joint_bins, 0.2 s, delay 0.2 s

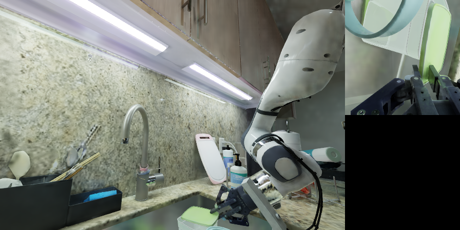R joints 14 41 -23 -120 139 137 -59, 655 -53 -20, 77 26 -59, 56 18 81, 18. Camera 409 455 230, 67 -72 18, -74 -67 4

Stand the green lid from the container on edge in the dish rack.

129 113 128 125 117 138 137 0
